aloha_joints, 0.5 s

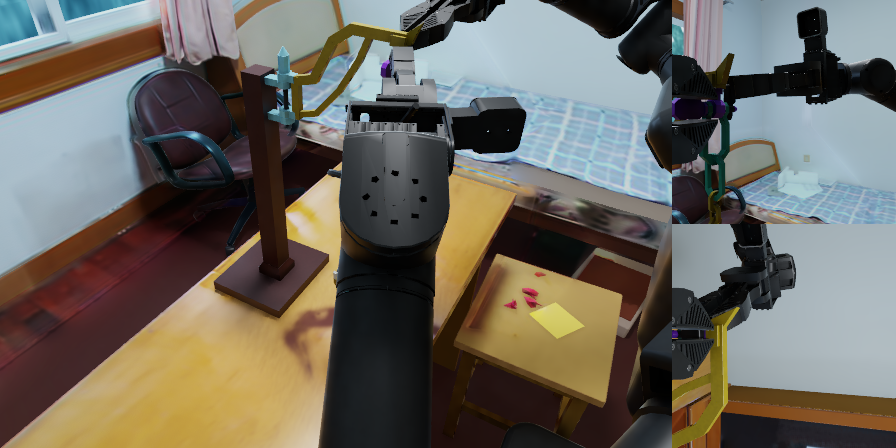R joints -106 -65 75 -104 -96 29 48, 439 -40 554, 3 98 -18, 100 -3 1, 8. L joints -72 68 -44 -132 9 2 -26, 426 20 528, 50 -86 0, 0 0 -100, 20. Camera 149 592 760, 43 -66 -61, -84 -55 0
[-1.253, 1.183, -0.776, -2.305, 0.151, 0.040, -0.457, 0.18, -1.857, -1.130, 1.308, -1.820, -1.680, 0.514, 0.833, 0.08]

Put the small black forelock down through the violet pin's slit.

[-1.252, 1.186, -0.775, -2.303, 0.152, 0.037, -0.456, 0.31, -1.849, -1.137, 1.309, -1.829, -1.681, 0.510, 0.822, 0.20]
